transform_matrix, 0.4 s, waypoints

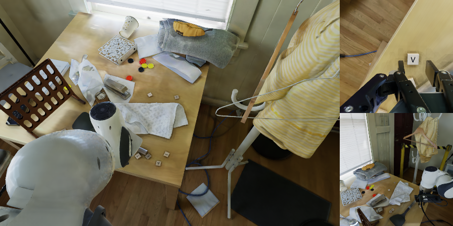R 434 275 39, 0 -1 -100, 56 83 0, 37. Camera 301 -46 868, 41 31 -85, 62 -79 1
matrix: -0.826 0.564 0.002 0.434 0.564 0.826 -0.005 0.275 -0.004 -0.003 -1.000 0.039; gripper: 0.037

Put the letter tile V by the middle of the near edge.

matrix: -0.826 0.564 -0.003 0.436 0.564 0.826 0.000 0.278 0.002 -0.002 -1.000 0.001
